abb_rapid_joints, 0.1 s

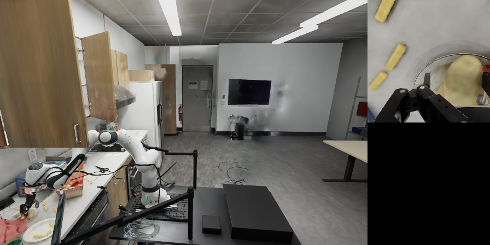R joints -4 47 34 -90 -52 138 58, 704 291 52, 32 -3 -95, 4 100 -1, 70. Camera -377 1211 887, 9 -97 -23, -100 -10 0
MoveAbsJ [-3.9,47.1,34.4,-89.8,-52.1,137.8,58.0], vmax, fine, tool0;
g_MoveTo 70.3;

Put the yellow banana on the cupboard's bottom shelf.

MoveAbsJ [-2.4,48.5,33.3,-87.6,-52.8,138.8,58.8], vmax, fine, tool0;
g_MoveTo 70.1;
